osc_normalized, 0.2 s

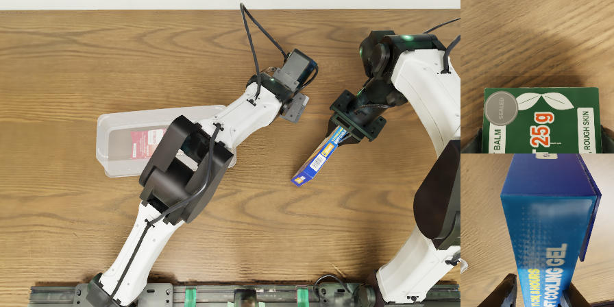R 330 -193 113, -19 28 -94, -66 -74 -9, 25. L 465 -101 23, 44 -22 -87, -47 -88 -1, 63. Camera 61 34 787, 33 0 -95, 0 -100 0

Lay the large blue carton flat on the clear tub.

[-0.004, 0.022, 0.163, 0.080, -0.127, -0.054, 0.60, -0.051, 0.105, 0.154, 0.003, -0.013, -0.005, -0.22]
